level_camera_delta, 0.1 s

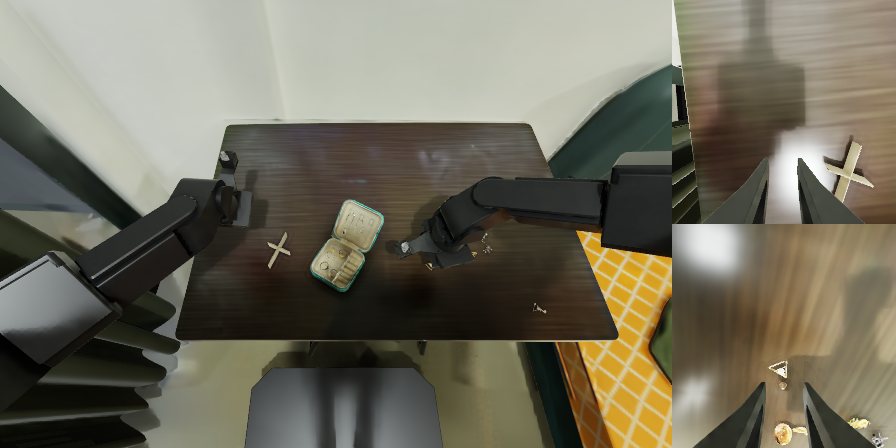R 213 599 258, -1 100 0, -23 -1 97, 29. L -208 549 337, 2 93 37, 100 0 -8, 21. Base. Camera 637, 0 87 50, 100 0 0

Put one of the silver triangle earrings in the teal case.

R499501499500499500499 L500500500500500500501 B500500500
